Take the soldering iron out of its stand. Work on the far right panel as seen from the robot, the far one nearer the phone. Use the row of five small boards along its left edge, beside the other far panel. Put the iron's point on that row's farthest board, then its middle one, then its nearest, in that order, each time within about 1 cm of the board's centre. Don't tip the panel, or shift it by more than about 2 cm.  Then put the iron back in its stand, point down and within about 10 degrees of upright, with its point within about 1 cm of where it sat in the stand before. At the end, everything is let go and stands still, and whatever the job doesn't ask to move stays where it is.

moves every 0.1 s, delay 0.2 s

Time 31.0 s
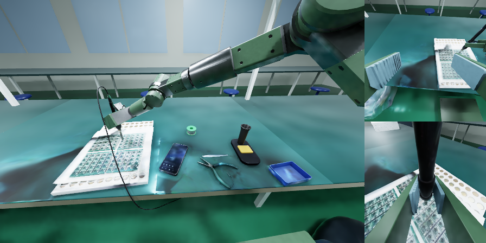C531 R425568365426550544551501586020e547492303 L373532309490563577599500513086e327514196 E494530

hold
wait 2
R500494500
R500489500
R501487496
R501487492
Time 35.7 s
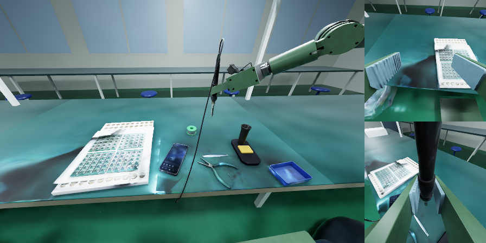C531 R532532361433550554562499578020e651490279 L373532309490563577599500513086e327514196 E494530

R560496503499503501490
R553500502
R547505502500502501490
R532515501
R519523501
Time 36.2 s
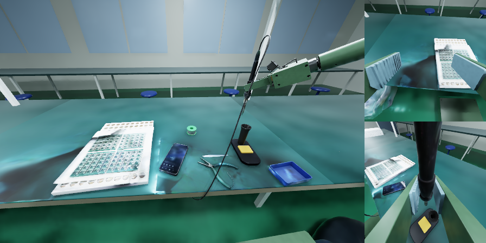C531 R563531363434550556565500576020e672509270 L373532309490563577599500513086e327514196 E494530

R508523500
R502520500
R500514500
R499508499
R500504499
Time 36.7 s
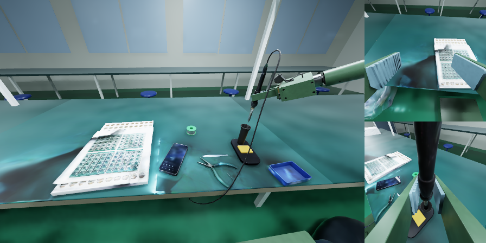C531 R571541364435550557566500575020e678518267 L373532309490563577599500513086e327514196 E494530

hold
hold
hold
R498503501
R498506503
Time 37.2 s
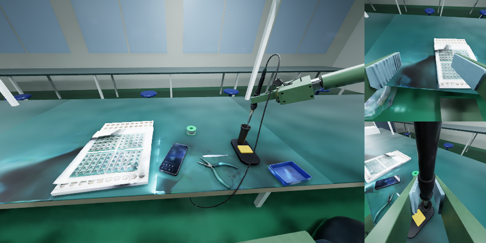C531 R571543364435550557566500575020e679519267 L373532309490563577599500513086e327514196 E494530

R499509502
R499511501
R499512500
R500513500
R500512500
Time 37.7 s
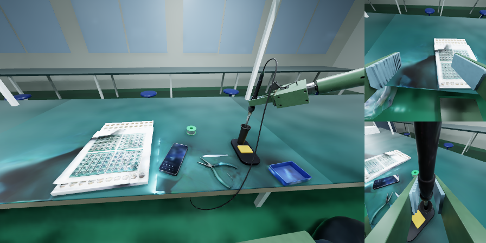C531 R570547365435550557566500575020e679520268 L373532309490563577599500513086e327514196 E494530

R500511499
R500511500
R500511500
R500513500
R500514500
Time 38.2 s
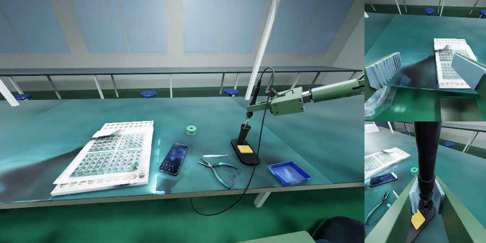C531 R570553365435550557566500575020e680521268 L373532309490563577599500513086e327514196 E494530

R500512499500499500490
R501509500
R500504500
hold
hold
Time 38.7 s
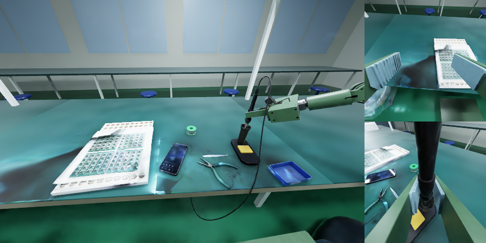C531 R570560365434550557565500576020e680524268 L373532309490563577599500513086e327514196 E494530

hold
hold
R500503500
R500506499
R500507499
R500508500
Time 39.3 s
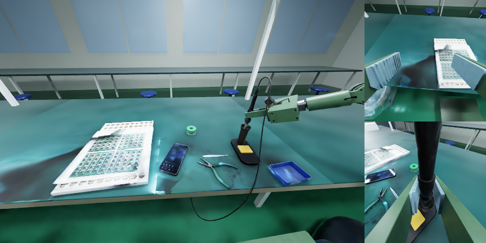C531 R570560365434550557565500576020e681524269 L373532309490563577599500513086e327514196 E494530

R500508500
R500507499
R500507500
R500508500
R500508500
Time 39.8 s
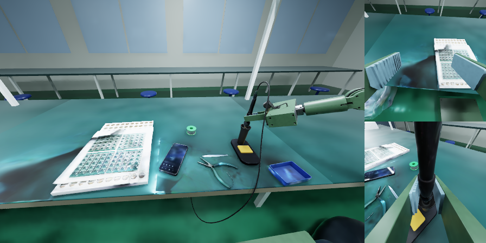C531 R570564364434550557565500576020e681525269 L373532309490563577599500513086e327514196 E494530

R500508500
R500507500
R500505500
R500503500
hold
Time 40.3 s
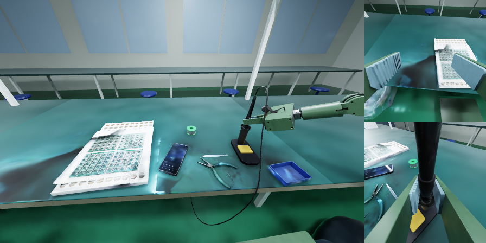C531 R570568365434550557565500576020e681525269 L373532309490563577599500513086e327514196 E494530

hold
hold
R500499500499500499536
R500500500499500499536
R500500500500500500526
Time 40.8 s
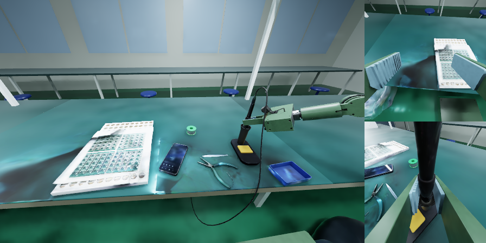C531 R570569364434550557565500576025e681526269 L373532309490563577599500513086e327514196 E494530

R500499500500500500506
hold
hold
hold
R505496495
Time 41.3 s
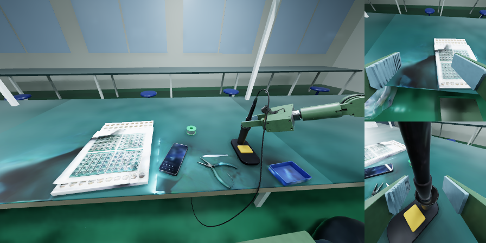C531 R570569364434550556565500576056e681526269 L373532309490563577599500513086e327514196 E494530

R510492491
R515488487
R518485484
R521481481
R524480478
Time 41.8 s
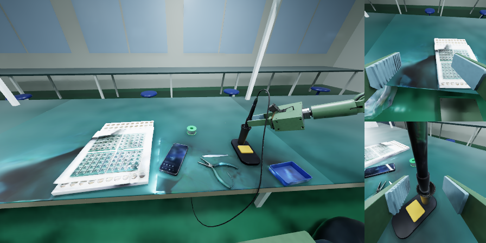C531 R575565360435551556565500576056e684531263 L373532309490563577599500513086e327514196 E494530

R522481481
R519483484
R513487488
R509490492
R505495496
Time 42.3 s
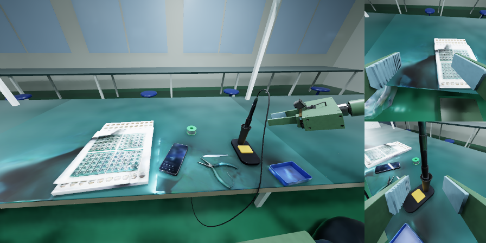C531 R586557350435551556565500576056e689547254 L373532309490563577599500513086e327514196 E494530

R501499499
hold
hold
hold
hold
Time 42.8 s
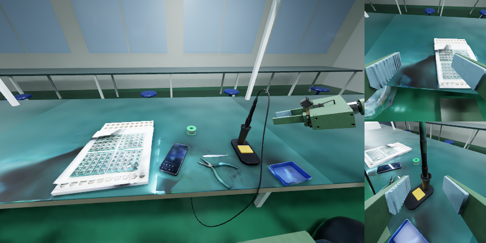C531 R588555349435551556565500576056e689550253 L373532309490563577599500513086e327514196 E494530

hold
hold
hold
hold
hold
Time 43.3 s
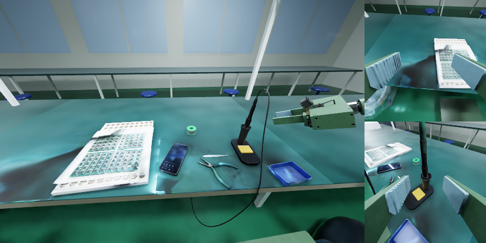C531 R588555349435551556565500576056e689550253 L373532309490563577599500513086e327514196 E494530

hold
hold
hold
hold
hold
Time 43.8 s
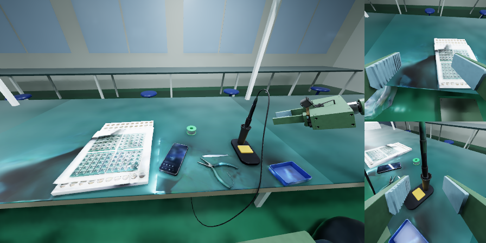C531 R588555349435551556565500576056e689550253 L373532309490563577599500513086e327514196 E494530

done
